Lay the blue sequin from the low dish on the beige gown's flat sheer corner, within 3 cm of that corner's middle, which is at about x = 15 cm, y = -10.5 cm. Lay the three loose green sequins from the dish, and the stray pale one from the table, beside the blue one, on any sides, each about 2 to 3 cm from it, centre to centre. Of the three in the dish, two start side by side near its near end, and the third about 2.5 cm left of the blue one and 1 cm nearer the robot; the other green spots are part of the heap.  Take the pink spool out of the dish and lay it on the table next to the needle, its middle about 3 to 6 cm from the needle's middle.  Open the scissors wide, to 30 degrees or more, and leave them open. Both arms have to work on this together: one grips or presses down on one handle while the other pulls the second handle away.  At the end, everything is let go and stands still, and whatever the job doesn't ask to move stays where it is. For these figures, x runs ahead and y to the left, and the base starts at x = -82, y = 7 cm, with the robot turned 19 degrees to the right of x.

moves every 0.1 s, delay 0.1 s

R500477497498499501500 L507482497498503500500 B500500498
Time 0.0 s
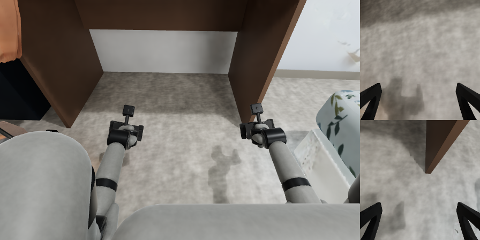C546 R584652387512563576598478503089e575602268 L441654384485565575597522500089e454602266

R502454493496499501500 L512466493496507501500
R502438494496497500500 L517452495497510502500
R505442492495498500500 L516455493496510502500
R505443491495498500500 L517457491495509502500
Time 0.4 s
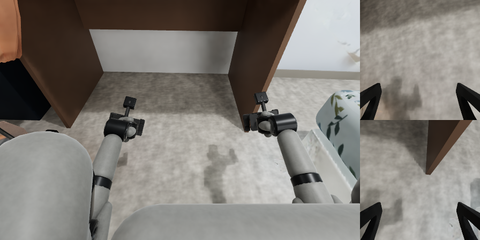C546 R583633384508569572598481507089e580600268 L446639382491569572597523490090e449600265

R504440493495498501500 L517455492495509502500
R504439493495498501500 L518454493495510501500
R504438493496498500500 L517454494496510501500
R503439493496497500500 L517454493496509502500
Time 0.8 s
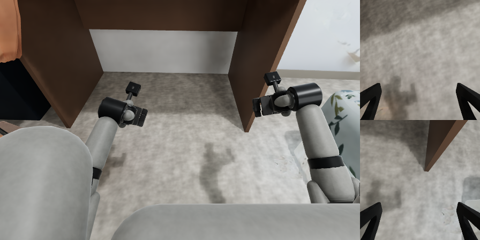C546 R584610380505575566598483511089e587593274 L452621380498573568594524477090e442594268

R503440493496498500500 L519455492495510502500
R504438493496498500500 L519454493495510502500
R510436492496496499500e537437509 L516453493496509502500
R512450493496501498500e521448503 L511470494497506501500
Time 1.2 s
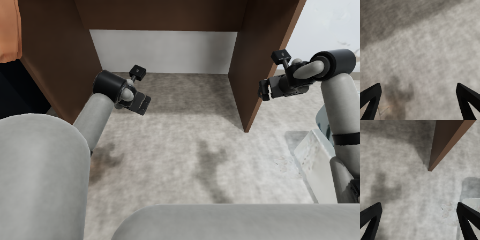C546 R582594378498578562598488518089e594583279 L459608378504577564591523466090e437587273

R514448497499499498500 L511466494497506501500
R502474495497499500500 L508478494497504501500
R503484495496503498500 L504487496498502501500
R503471495498499499500 L506477495498504501500e490459500
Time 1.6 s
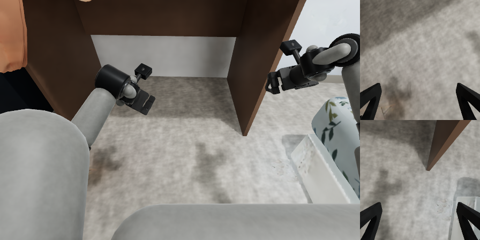C547 R585590375498579561597488520089e601578278 L462609374508578561589523460090e435586272

R499477494497499500500 L505483494497504501500e490460498
R502483496497503498500 L500487497499502502500
R503471496497499499500 L502476497498503502500
R500477494496499500500 L506481494497504501500
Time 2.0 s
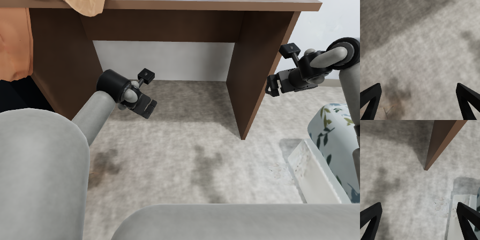C546 R583589377498581559597488519089e597575280 L463610378510580560586523455090e430581277

R504482496497503498500 L503487496
R503470495498499499500 L505478495498504501500
R500475493496501500500 L505481494497503502500
R506460494497497499500 L509471493496505502500e492454505
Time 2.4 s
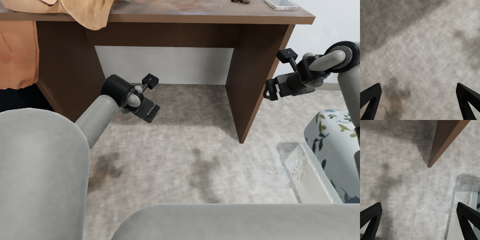C546 R587596380496583556597490521089e603579284 L470619380513581557584522451090e434585280

R504471496497499499500 L505476496498504501500e493457503
R504480497497503498500 L500482499
R502471496497499500500 L500477497498503502500
R499478494496499501500 L503485492496503502500
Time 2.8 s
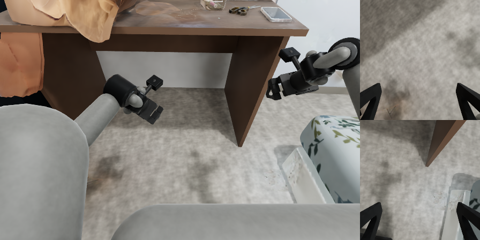C546 R586596372496584554597491522089e602576277 L471620375516582555581521445090e430581277

R503481496498503498500 L502488496
R503470496498499499500 L503477496498503502500
R500476493496501499500 L505479495498503501500
R506458495497498499500 L510469493497506501500
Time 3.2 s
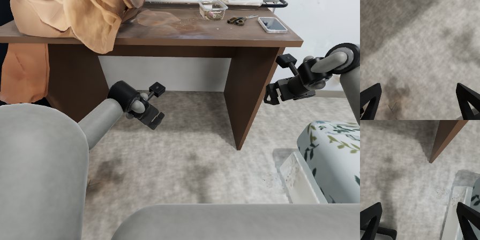C546 R586597373495586551597492524089e604574279 L474623376516584551579520442090e431578279

R502470496497499500500 L505476496498504501500
R503480497498503498500 L502485498
R503471496498500499500 L504478496497503502500e498460504
R500477493497499500500 L506483492496504501500e498462503
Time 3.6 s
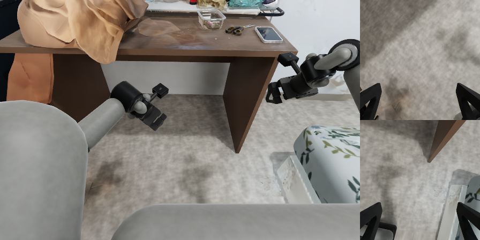C546 R585598372493587549596493525089e605572279 L474626374517585549576520438090e430577279

R504480497498503497500 L503484498
R504469496497499499500 L502474498499503502500
R498476493496501500500 L503480494498503502500
R506459494497498500500 L510469493497506501500
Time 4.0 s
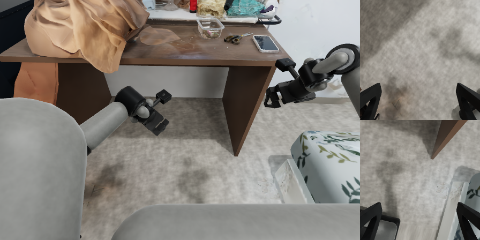C546 R585596372493589545597495526089e604568280 L477626375519587545572518433090e429572284

R503469496498500500500 L506475497498504501500
R504480497498503497500 L502485498
R502471495497499499500 L503478496497503501500
R499476493496501500500 L506483491496503500500
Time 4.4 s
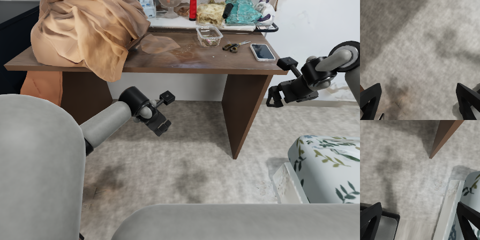C546 R583599369491590542596497527089e604567279 L477630374521588542569517430090e427572284

R506458495497498499500 L510469493497506501500
R503469496497502498500 L504477496498504502500
R505458495497498499500 L509467495497505501500
R503470495497500500500 L503478496498503501500
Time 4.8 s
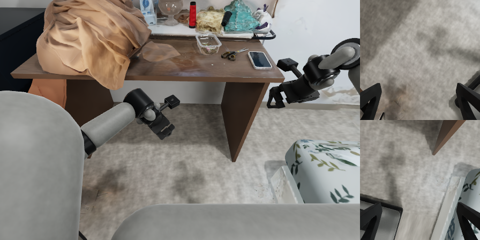C545 R587597367491591539596498528089e608565277 L485632372523590538564516425090e431571285

R503481496498503498500 L503486496
R504470496497500499500 L504478495498504501500
R500476493496501499500 L506481493497504501500
R505457495497498499500 L510470493496506501500
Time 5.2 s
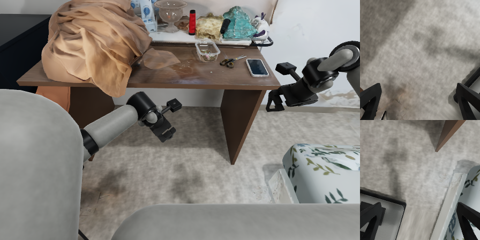C545 R590596371489593535595500531089e613560284 L490633373524591534562513422090e436567289

R503468496498502498500 L504476498498503501500
R507457496498500498500 L508468496498505501500e503460506
R503473494497503498500 L506479493498504501500e505464501
R503459493496502498500e516385494 L510468494497506501500
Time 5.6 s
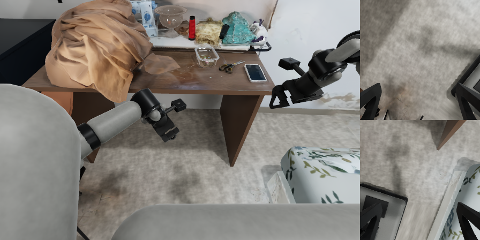C546 R588598363486594531595503532089e613557278 L492637367525592530557512418090e435570287

R510441493496502497500e508398496 L510458496496506502500e501465509
R514419497498501497500e500423498 L514451494495508502500
R511419501500500499500 L517450493496509501500
R502438492496498500500 L516453491495509501500
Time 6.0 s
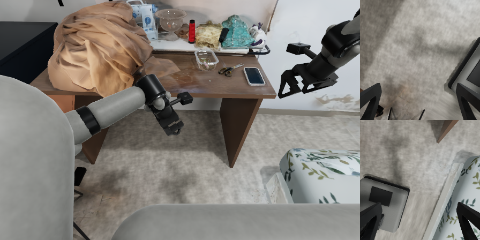C546 R584583360488596526595503532089e611532276 L491628364525594524550509414090e430564289

R500445489494498501500 L516454490495509502500
R500441492495497501500e482437496 L515454491496509502500
R501435494496497501500 L518453491496509501500
R501428493496497500500e460418485 L517454490495509501500
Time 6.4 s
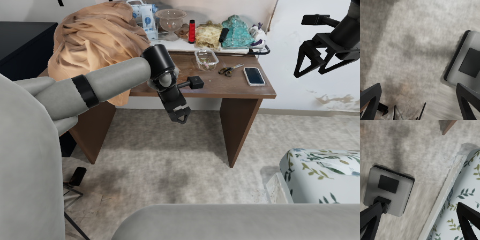C546 R585565355485598516594509534089e606515276 L497610362526595515539504408090e432550294

R501441495e471441488 L509472493497505501500
R500456499e483464491 L501488496
R499479501 L497500498
L497504496
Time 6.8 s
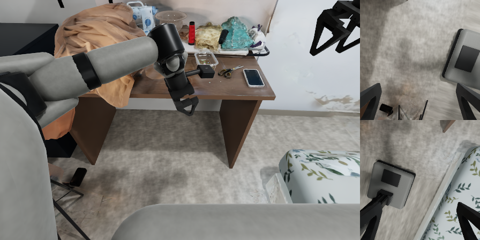C547 R589549354486598514593508535089e600498272 L506599361527596512531503405090e437541297

R500504499 L497504497
R501504499 L497504497
R500503499 L497503497
R501502499 L498502498
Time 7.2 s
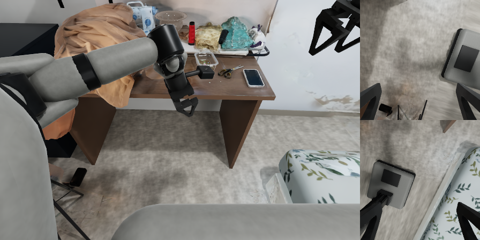C547 R588549354486598514593509536089e600498272 L506600361527596511532502405090e437542297

hold
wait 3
B505499499
B510498499
B515498499
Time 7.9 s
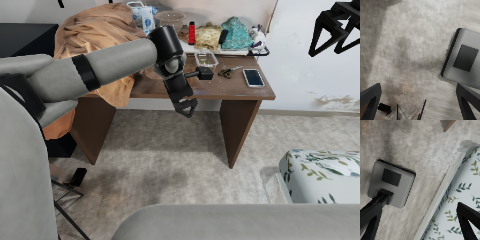C547 R588549355485598513593509536089e600498273 L505600361527596510532502405090e437542298

B518497499
B519497499
B519496499
B519496499
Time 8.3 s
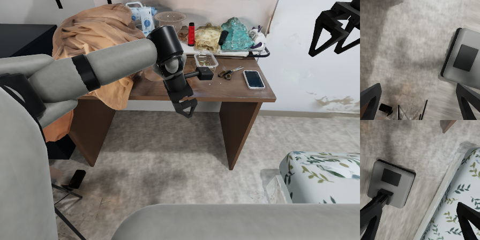C547 R589552354486598514593509535089e601500273 L506603361527596510531502405089e437544298

B519496499
B520496499
B520496499
B520496499
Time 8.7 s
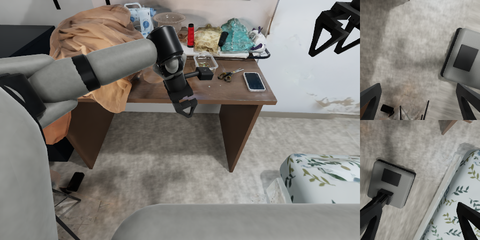C546 R588549358485598513593509536089e600497277 L505600364526596511532501405089e436541301

B519496498
B519496498
B519496499
B519496499
